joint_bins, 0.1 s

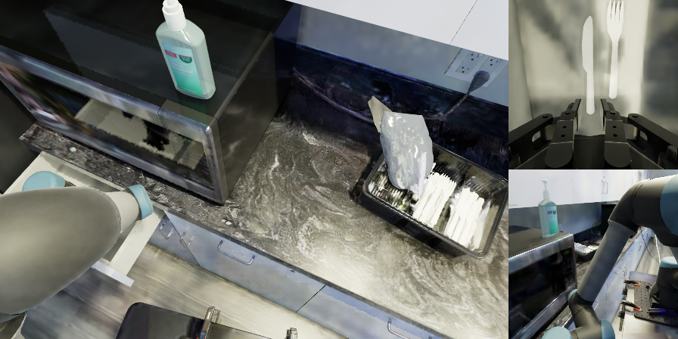R joints -140 -48 109 -155 -95 -38, 382 466 82, 10 -2 -99, 97 -20 11, 23. Camera 158 -32 984, 48 11 -87, 23 -97 0

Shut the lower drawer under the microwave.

135 121 132 127 121 134 69
